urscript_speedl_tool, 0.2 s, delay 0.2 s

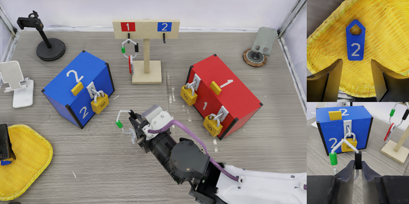R -36 535 245, -63 1 78, 77 -8 63, 10. L -440 689 180, -7 97 25, 96 0 29, 51. Camera 720, 2 88 48, 100 -2 0

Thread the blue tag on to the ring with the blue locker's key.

speedl(in_tool([0.000, 0.000, 0.000, 0.00, 0.00, 0.00]), a=5) # right
rq_move(255) # right
speedl(in_tool([0.000, 0.001, 0.007, 0.00, 0.00, 0.00]), a=5) # left
rq_move(103) # left
